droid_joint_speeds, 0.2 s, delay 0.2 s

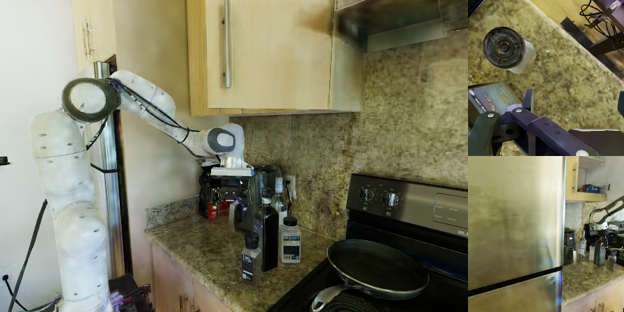R joints 1 -7 -6 -127 -14 108 -45, 444 -94 204, -23 -21 -95, -70 72 1, 87. Camera -38 -734 546, 61 78 -14, 78 -62 -1

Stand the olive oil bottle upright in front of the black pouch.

[-0.07, -0.19, -0.08, -0.09, 0.28, 0.23, 0.26, 0.00]
